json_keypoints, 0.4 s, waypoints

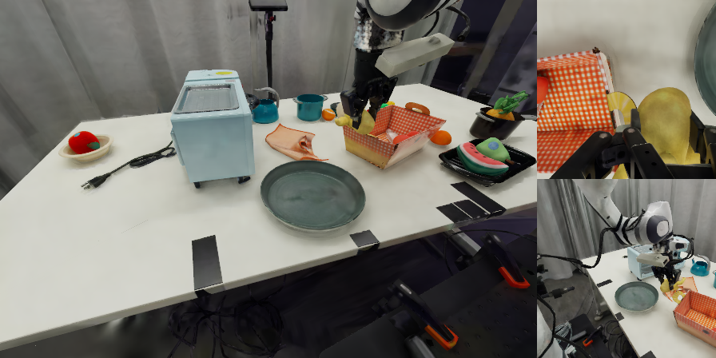R 510 -26 160, 4 -17 -98, -1 99 -17, 44. Camera 133 389 387, 73 -30 -62, -40 -92 -3
{"arm": {"points": [505.3, -5.8, 278.5, 510.3, -57.3, 165.7, 509.9, 5.4, 154.9]}}

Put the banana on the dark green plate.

{"arm": {"points": [438.8, 149.3, 241.7, 445.9, 123.1, 124.2, 442.6, 145.5, 121.3]}}
